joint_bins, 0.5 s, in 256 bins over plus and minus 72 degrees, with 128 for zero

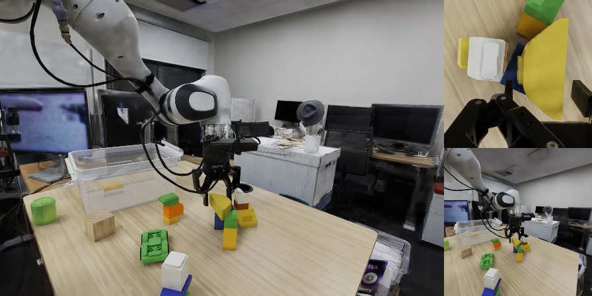R joints -8 29 -14 -104 -5 130 -75, 584 -255 67, -11 -18 -98, -86 51 1, 67. Camera 135 -585 356, 79 57 -23, 59 -80 5

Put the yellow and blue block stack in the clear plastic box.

128 128 128 127 127 128 128 165
